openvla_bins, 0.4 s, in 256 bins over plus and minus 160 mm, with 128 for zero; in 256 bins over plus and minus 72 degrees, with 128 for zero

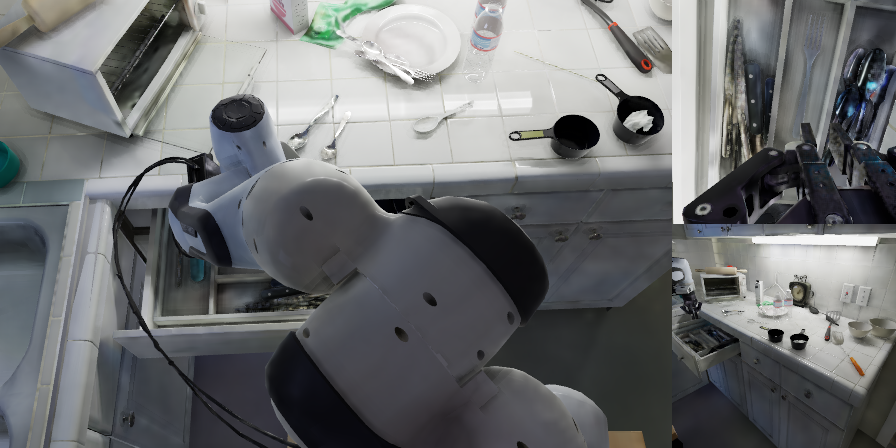R -126 6 1057, 0 43 90, -19 -89 42, 15. Camera 1165, -1 -46 -89

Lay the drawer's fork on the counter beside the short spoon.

129 152 181 129 131 134 46
